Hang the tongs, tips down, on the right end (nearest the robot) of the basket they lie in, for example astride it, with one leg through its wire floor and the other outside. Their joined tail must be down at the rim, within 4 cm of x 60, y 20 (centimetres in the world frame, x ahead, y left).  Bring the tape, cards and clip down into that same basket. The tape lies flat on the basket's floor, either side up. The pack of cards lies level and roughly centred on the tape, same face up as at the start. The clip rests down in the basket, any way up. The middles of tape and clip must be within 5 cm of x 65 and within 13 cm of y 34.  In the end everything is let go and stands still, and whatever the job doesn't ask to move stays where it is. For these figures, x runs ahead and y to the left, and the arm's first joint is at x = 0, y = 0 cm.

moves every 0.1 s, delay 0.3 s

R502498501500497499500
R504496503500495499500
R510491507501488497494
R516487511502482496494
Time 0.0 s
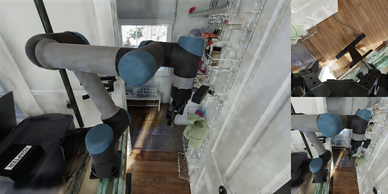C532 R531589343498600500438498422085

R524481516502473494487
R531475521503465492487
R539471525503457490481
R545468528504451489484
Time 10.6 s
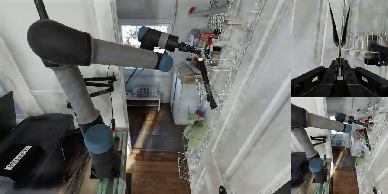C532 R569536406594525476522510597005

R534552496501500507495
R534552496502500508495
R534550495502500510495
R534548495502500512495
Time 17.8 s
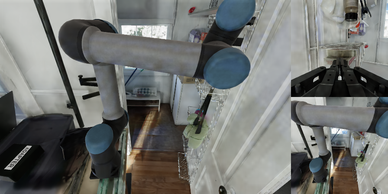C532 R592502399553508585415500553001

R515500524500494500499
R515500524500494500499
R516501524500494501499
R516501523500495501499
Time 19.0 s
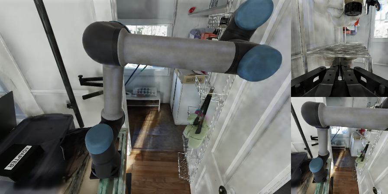C532 R602502413541508591409500541001

R477498460499507500499
R474498455499508500499
R467495458497512502499
R462492463496516504499
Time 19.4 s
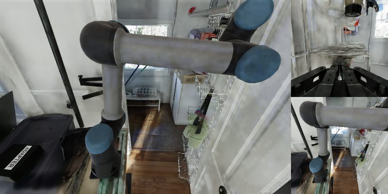C532 R600502408543508590410500544001

R454487473492524507499
R447483482489530510499
R446481492488535513499
R446480498488538515499
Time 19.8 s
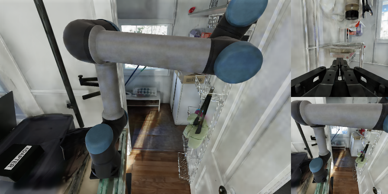C532 R594500399551511585414500551001

R459481509491538518514
R472482518495537519514
R488481528499536521528
R499480535503536521528
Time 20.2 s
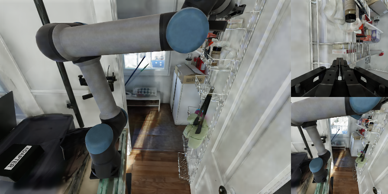C532 R581495397573526564434497576001

R508480541505536522537
R513480544506536522529
R516481546507536522537
R517481547507536522529
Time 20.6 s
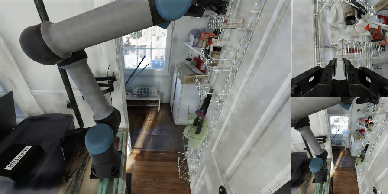C532 R579492402582539543458490590018

R518484545506533521534
R520487542505530520526
R527495535504522517527
R534502528503515514519
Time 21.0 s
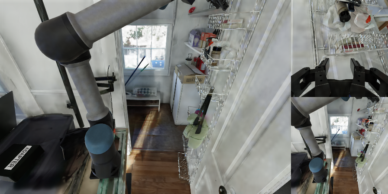C532 R584486414582555518493478597051

R534507521502508510516
R531509515501504508510
R522508509500502505506
R514506506500500503500
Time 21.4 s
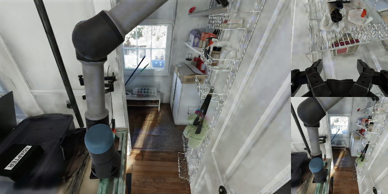C532 R591485422575565506514475596074

R508504503
R504503501
R502502501
hold
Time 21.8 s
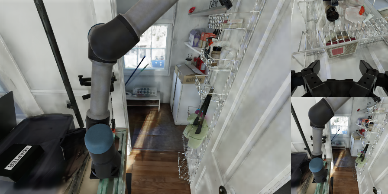C532 R595486424573568505516476596080

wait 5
R504504499
R509507499500501499500
R518515499
R526521499499501497500
R529525499
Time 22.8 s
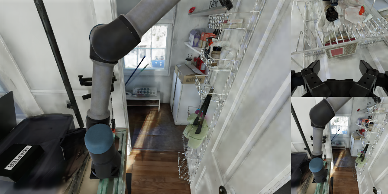C532 R596487425573568505516476596080

R530528498
R527528499500500500500
R523527499500500502500
R518520506500500501500
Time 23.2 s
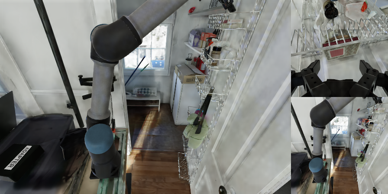C532 R602491425574567505516476596080

R514512512
R510505518500501498500
R508499522499501496500
R506495523499501495500
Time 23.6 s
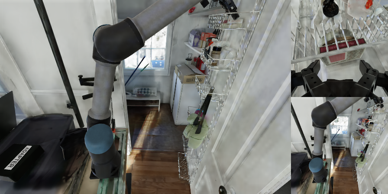C532 R607496425574567505516476596080

R505493523499501495500
R503494517500501496500
R502495512
R498494504500501497500
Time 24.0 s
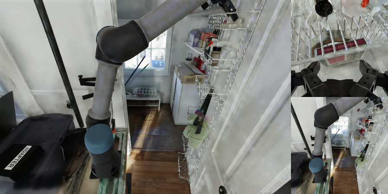C532 R609497430576565503516476596080

R495492498500501497500
R491491490497501499490
R487491484495500501490
R484492479492500503476
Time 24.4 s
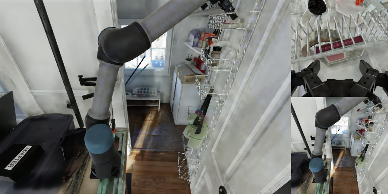C532 R610496432577564503516476596080

R482494475490500505476
R481494473489500506467
R481495471489500507472
R481495471488499507465
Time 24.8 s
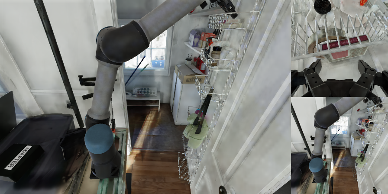C532 R607495429576565500517481597070

R481495470488499507472
R484498474490499507473
R488500477492500507480
R493504483495500507487
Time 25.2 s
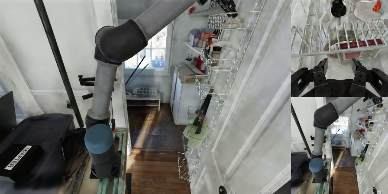C532 R604495422572569493517492598042

R497507488498500507494
R500507493499500506500
R501506496500500504500
R501503498
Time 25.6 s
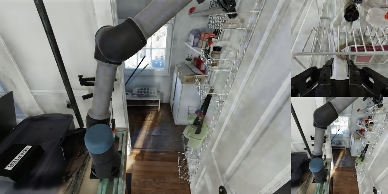C532 R602495418568572489517499599023

hold
hold
hold
hold
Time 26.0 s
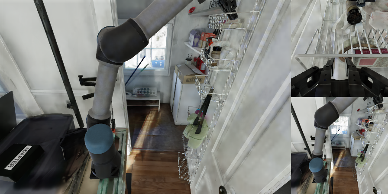C532 R602497417565575489517500599022

R502504501500500502500
R503507502501500505500
R505512503501500506500
R507515503501500507500
R508516502501500506500
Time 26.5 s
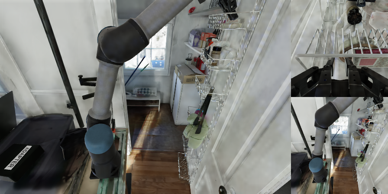C532 R602497416565575489517500599022

R509516500501500505500
R507513500501500503500
R505509500
R503505500500500501478
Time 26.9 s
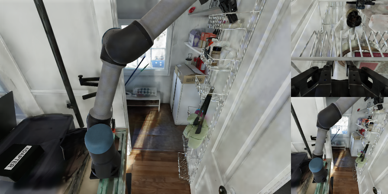C532 R603500417561579490517500599022

R501504500500500501478
R501503500500500501478
R500502500
R500501500500500500485
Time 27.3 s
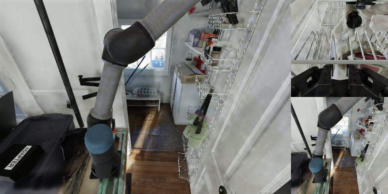C532 R604502417559580490517500599022

R500501500500500500488
R500501500500500500488
R500501500500500500488
hold
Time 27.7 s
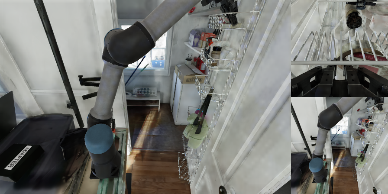C532 R605502417559580490517500599012

hold
R499496501499500498490
R498492501499500495490
R497484501498500491490
R496476501497500487490
R495469501497500484490
R494464500497500482490
R493459500497500482490
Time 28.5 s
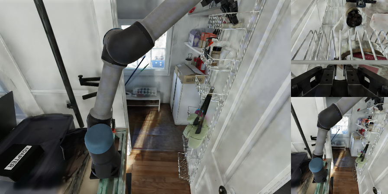C532 R605501417562577489517500599012

R491456500497500483490
R487455501498500486490
R483454502499500490490
R473459504500500497490
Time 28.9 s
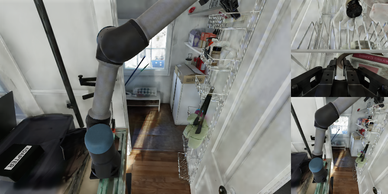C532 R605495417571569488517500599012

R465462505501500502490
R453473507502500508490
R444482509502500511490
R432492512503500512490
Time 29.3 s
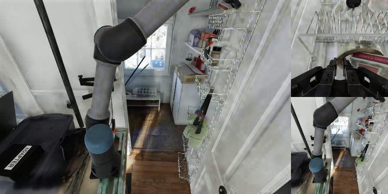C532 R601484418576563487517500599012

R424500514503500512490
R421512515502500510490
R420519514502500509490
R433537512502500507490
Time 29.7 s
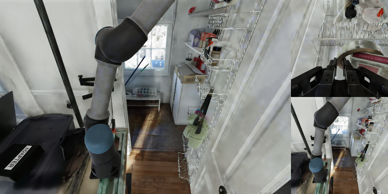C532 R588481420570570488517500599012

R446552509501500505490
R463573507501500503490
R476590505
R485603504
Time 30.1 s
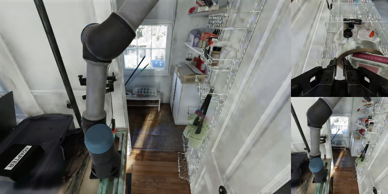C532 R571488424564576489517501599012

R490611503
R493616503
R494618502
R494619502
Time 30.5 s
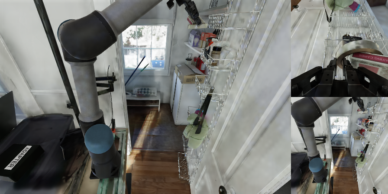C532 R566510425563577489517501599012

R495619502
R496614502
R497608502
R508593500
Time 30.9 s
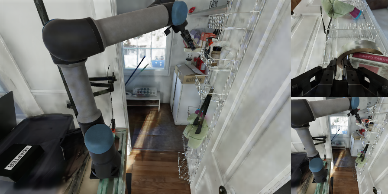C532 R566536426563577489517501599012

R519579497500500498490
R533558495500500497490
R543541492500500496490
R542525492500500496490
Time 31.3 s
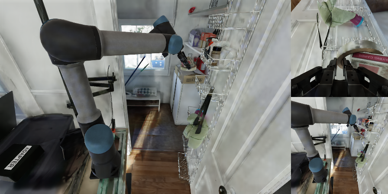C532 R567564427563577489517500599012

R538514492500500497490
R527507494
R517503496
R510500498
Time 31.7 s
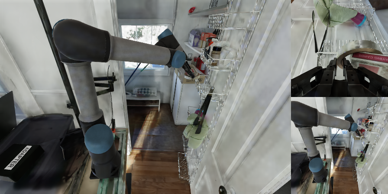C532 R575573426565575489517500599012

R505498499
R502498500
R500497500
R499498501
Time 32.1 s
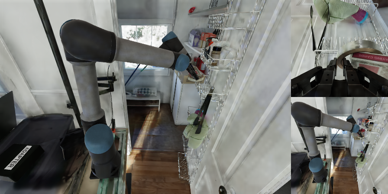C532 R581575425565575489517500599012

R498499501
R498499501
R498499500
hold
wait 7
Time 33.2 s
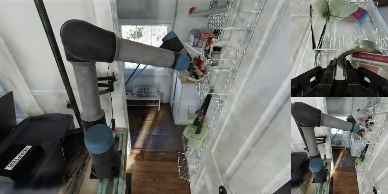C532 R581575425566574489517500599012

hold
R506501499499500499490
R512501498499500498490
R527501496499500495490
R540502493498500492490
R550503492498500489490
R556504490497500487490
R554509491498500487490
R551514491498500488490
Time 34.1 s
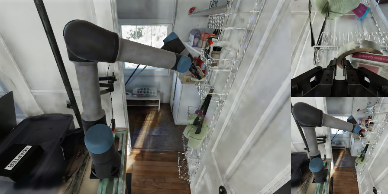C532 R587575424569571488517500599012

R541521493499500492490
R533527494499500496490
R524533496500500502490
R517537497501500507490
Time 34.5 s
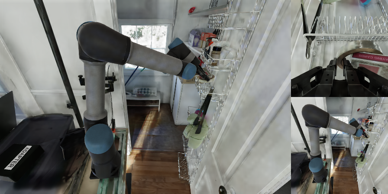C532 R599577422576563487517500599012

R511539498502500511490
R507538499502500514490
R505536499503500515490
R504535499503500516490
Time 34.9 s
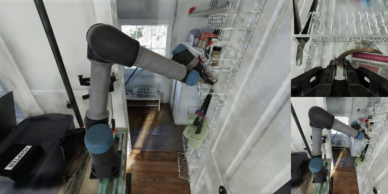C532 R604583421576564487517500599012

R504530500503500515490
R504526500502500513490
R504522500502501511490
R503519500502501510490
